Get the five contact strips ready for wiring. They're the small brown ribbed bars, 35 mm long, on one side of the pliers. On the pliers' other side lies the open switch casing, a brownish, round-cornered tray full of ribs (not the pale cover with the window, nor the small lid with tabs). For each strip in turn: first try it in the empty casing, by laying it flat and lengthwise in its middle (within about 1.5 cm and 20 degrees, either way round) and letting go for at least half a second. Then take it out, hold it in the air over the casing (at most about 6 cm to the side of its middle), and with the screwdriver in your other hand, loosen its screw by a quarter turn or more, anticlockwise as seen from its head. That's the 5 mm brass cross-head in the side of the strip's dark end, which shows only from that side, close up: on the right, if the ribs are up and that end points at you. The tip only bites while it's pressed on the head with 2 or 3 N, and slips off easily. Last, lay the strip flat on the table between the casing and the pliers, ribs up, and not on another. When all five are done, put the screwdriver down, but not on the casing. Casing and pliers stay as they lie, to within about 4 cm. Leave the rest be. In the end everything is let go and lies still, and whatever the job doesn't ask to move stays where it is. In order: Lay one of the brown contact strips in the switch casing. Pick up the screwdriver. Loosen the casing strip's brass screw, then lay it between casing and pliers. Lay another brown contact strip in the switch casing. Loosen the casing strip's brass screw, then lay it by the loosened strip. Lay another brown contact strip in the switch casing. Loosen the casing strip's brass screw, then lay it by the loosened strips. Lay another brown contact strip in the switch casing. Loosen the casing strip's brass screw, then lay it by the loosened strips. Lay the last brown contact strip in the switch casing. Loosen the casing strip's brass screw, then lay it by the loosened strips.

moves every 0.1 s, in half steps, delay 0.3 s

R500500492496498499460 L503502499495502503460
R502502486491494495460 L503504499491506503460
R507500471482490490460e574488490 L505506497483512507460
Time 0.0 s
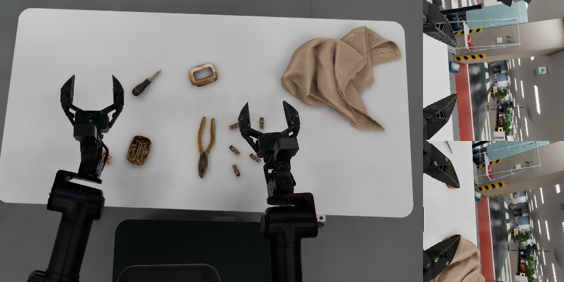C578 R537788342490518598599512508095e547769192 L424775356498498600599511502095e410770206

R511500457475486486460e597480491 L504512495476516511467e439482506
R507496450474480481464 L504508493472518514482e433478514
R510498449474480481474 L510506495472520516491
R514496450472482483486 L512502495473520512500
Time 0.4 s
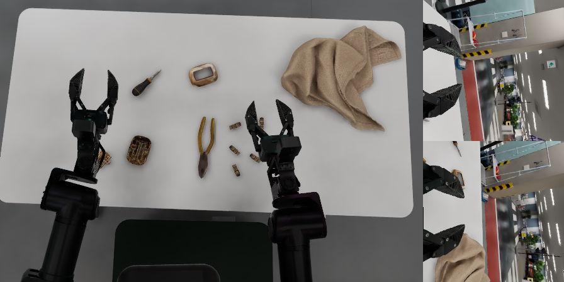C578 R537790338486529595599510512055e554768191 L425778356504508600599514495056e406768206

R514496450472482483495 L505500497473518512500
R513488454474482483500e558482537 L504502499472518514500
R515494452472482483500 L506502500472520514500
R518492457474482481500 L507504498471520514500
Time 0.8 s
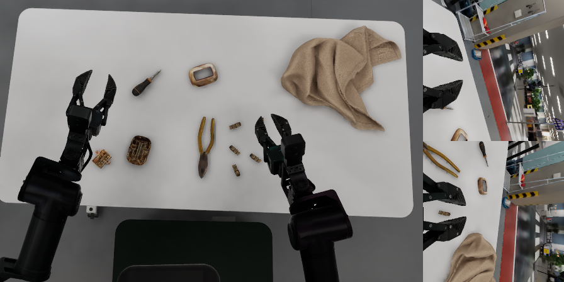C578 R538792327478548585597503523026e567765192 L427782354515528595596519479043e396765210

R514492456474482483500 L507504498471518514500
R512492456474482483500 L509504499472518514500
R513492458474482483500 L509508499472520514500
R526496458472482481500 L507510498471520514500
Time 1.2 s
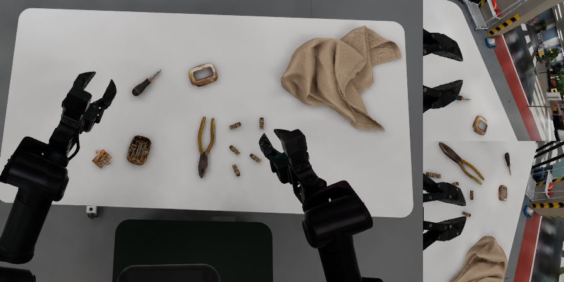C578 R541793315475571566593498538025e578760202 L429785353524554581589521459043e387758223

R529502448467482479500e604386577 L504508499471518514500
R528502444465480478500e585386577 L504508499472518514500
R530504451469484480500e559402567 L502508501475516513500
R525504472482490484500 L499506502482512511500
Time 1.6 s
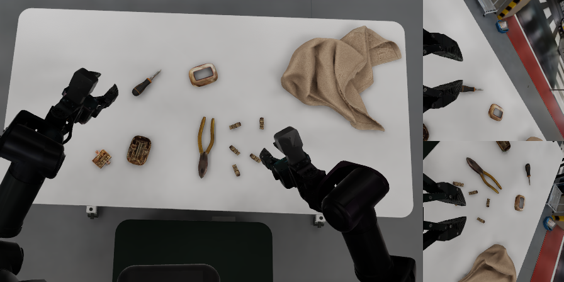C578 R540792306474582551588498548025e590752213 L431788351529570566581519444043e383750236

R512504476487492489500 L500506500484510510500
R507502477486492491500e516452528 L499508496482510509500
R510502482488492492500e517450526 L498506499482510509500e501452542
R511502487492494493500 L497504501487508507500e502458532
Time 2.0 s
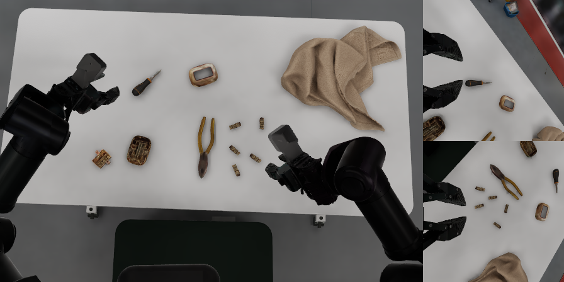C578 R544793296480593530581499559025e602733227 L433790350529583547572513432043e382738250

R505502491495498496500 L497506501484510510500
R504500495496498499500 L499512496477514512500
R505500497e512468508 L504506501482512509500
Re515462507 L502506501484510510500
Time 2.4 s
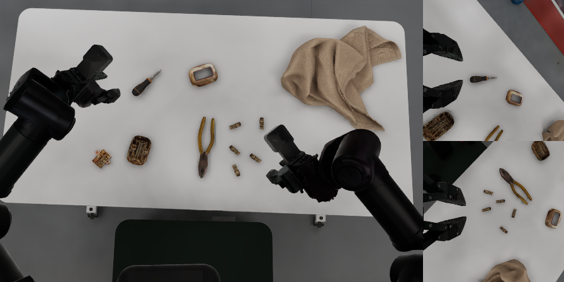C578 R545793292483596522578500563025e604727231 L433792350528589537567509426043e383731257

R509498499 L503510497480512510500
L504506501487508507500
L496500505494502505500
Re506476508
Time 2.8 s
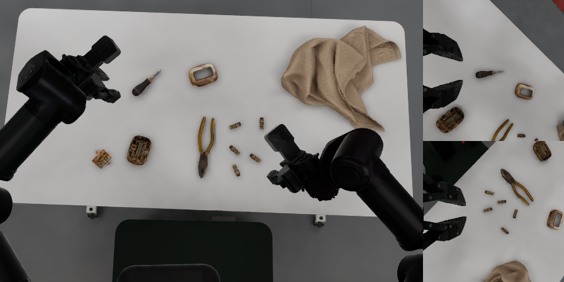C578 R545793292482596520577501563025e606723232 L433794348525595521560502420043e387723265

Re506476508
R506500500
hold
hold
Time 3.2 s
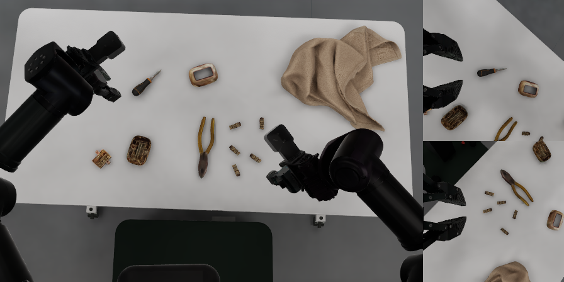C578 R545793292482596520577501563025e606721232 L434795348522597514557499418043e391719269

hold
hold
hold
hold
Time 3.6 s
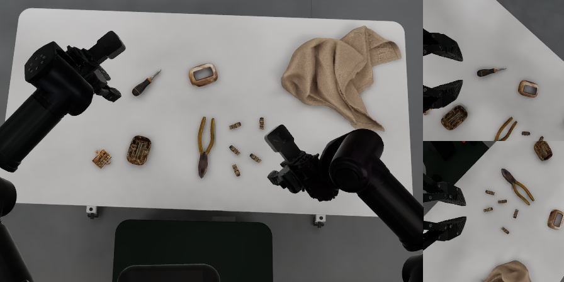C578 R545793292483596520577500563025e607720232 L434795348522597514557499418043e391719269

hold
hold
R491508508499498497500 L511510506503498499500
R481514513 L521520513503494499500
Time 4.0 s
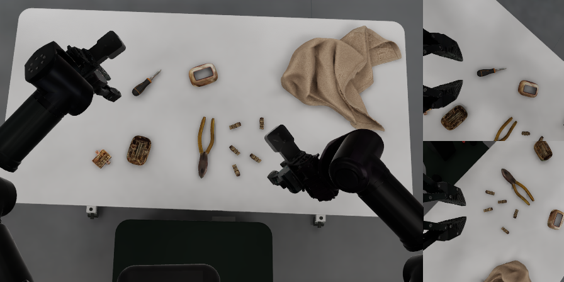C578 R545793292483596520577500563025e607720232 L434795348522597514557499418043e391720269

R462524520496496499500 L538534520501490496500
R459532525496494499500e469512551 L547540530502486494500
R452534527496494499500e469504553 L549544530502486494500
R457534530497492497500 L549544530503486497500
R449540534497492497500 L547544530503484497500
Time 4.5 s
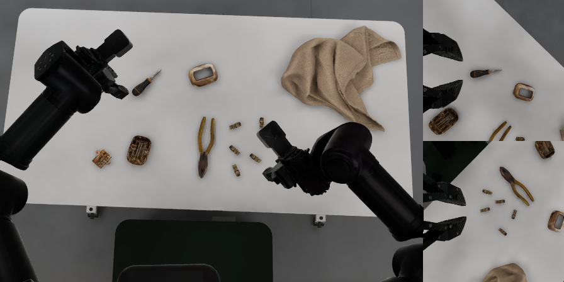C578 R543796294485597519576499564025e604723236 L438798351522596516560500420043e395722270

R451536529496494499500 L545538525502486494500
R452532525496494499500e460498548 L525526514499492496500
R461530525497494497500e466486548 L508514507501494498500
R469526524497494495500 L503508505
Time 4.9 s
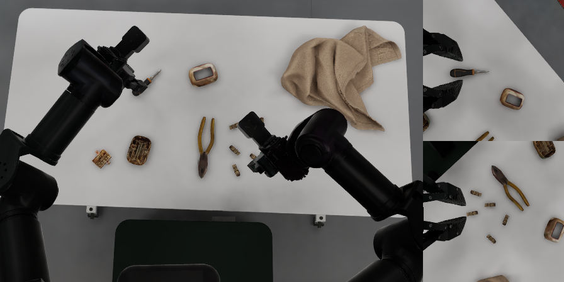C578 R533804301486598516573500568025e595726248 L450807359523595522568500427043e409727273

R473522519 L506508502
R479514512 L506506502
R483510507498498499500e489480522
R485510508e490474524 Le497490503
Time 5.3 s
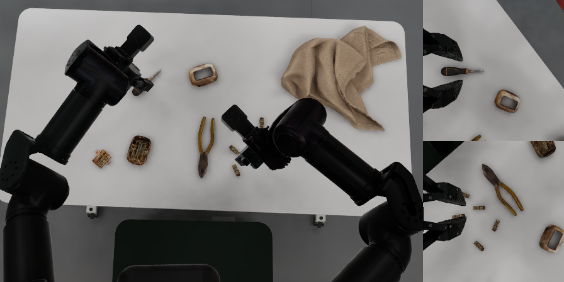C578 R525810306487598514571500571025e588726256 L452810361524594523571499429043e413729274

R491510510499496497500 Le494490505
R489510507 L489498503
R487508507 L494500500
R487508507e489484515
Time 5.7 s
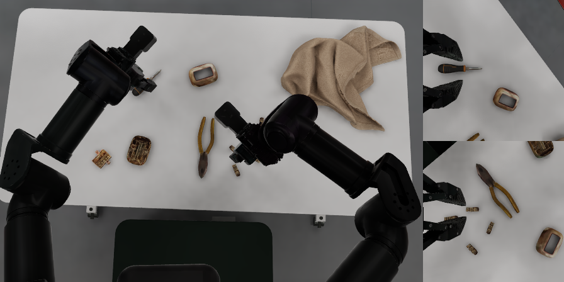C578 R522812308487598513570500572025e585724260 L454810360525594522570499429043e414728274

R490508505498498499500e491480516
R497504503
R497502503
hold
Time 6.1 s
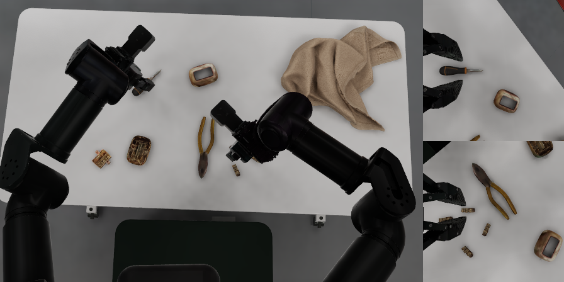C578 R520814309487598512569501572025e583723262 L453810361524594523571499429043e414728274

hold
hold
hold
R500504500 L500508500500500500489
